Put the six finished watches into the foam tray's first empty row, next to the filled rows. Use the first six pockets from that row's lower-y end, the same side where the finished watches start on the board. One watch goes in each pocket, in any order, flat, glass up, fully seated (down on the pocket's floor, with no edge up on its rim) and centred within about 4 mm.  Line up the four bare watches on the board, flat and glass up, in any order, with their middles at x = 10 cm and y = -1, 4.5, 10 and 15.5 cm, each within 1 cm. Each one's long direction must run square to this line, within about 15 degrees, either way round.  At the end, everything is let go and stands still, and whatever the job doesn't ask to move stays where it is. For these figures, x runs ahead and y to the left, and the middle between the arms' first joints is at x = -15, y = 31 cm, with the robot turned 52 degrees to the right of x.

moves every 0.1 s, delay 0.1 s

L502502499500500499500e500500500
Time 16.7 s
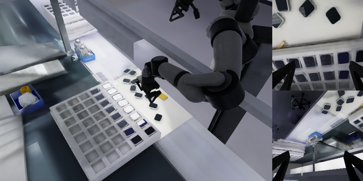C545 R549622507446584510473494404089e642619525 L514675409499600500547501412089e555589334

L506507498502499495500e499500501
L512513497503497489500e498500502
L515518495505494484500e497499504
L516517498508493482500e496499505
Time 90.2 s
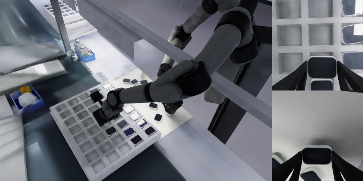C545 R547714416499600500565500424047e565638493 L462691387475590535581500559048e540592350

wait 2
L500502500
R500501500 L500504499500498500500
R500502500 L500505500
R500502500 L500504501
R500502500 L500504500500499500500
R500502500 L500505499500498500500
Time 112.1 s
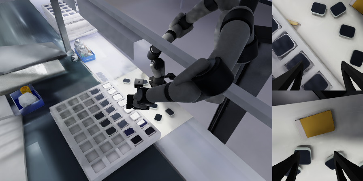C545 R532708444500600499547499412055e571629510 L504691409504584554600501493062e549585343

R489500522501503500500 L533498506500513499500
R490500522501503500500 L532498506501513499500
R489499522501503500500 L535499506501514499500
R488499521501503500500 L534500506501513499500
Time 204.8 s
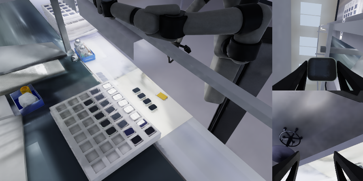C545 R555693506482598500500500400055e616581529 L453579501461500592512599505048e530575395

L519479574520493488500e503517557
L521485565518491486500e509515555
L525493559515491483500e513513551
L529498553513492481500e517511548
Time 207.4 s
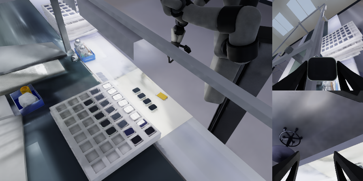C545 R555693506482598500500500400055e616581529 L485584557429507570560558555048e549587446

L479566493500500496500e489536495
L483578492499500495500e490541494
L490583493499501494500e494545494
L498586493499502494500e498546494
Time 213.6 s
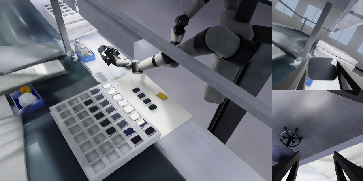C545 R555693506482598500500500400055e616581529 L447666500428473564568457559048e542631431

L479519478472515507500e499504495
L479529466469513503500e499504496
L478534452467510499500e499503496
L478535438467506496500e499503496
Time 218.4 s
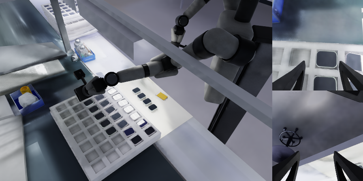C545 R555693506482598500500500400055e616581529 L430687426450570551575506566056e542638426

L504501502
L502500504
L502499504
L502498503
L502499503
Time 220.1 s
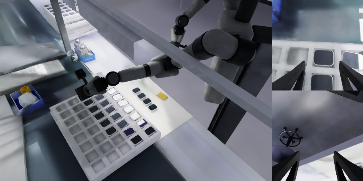C545 R555693506482598500500500400055e616581529 L431687427451570552576505565056e543639427

hold
hold
hold
hold
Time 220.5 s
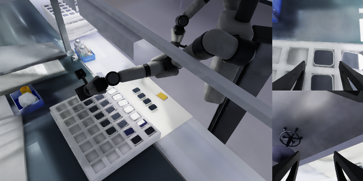C545 R555693506482598500500500400055e616581529 L431687427451570552576505565056e543639427

done
